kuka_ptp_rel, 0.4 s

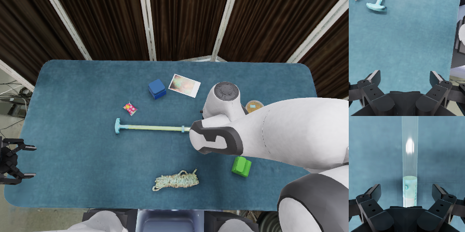R joints -1 12 14 -148 -9 160 66, 427 -137 44, 0 0 -100, -100 -1 0, 85. L joints 7 -19 54 -153 -6 123 88, 223 488 156, 11 -45 -89, -96 -29 3, 85. Camera 153 -2 864, 36 1 -93, 6 -100 1

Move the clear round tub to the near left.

R: PTP_REL {A1 -6.15, A2 -2.11, A3 -0.09, A4 1.57, A5 18.94, A6 -3.75, A7 -26.85}
R: GRIP(84.7)
L: PTP_REL {A1 -7.51, A2 2.10, A3 -10.54, A4 -4.08, A5 -6.25, A6 11.90, A7 -13.74}
L: GRIP(84.7)
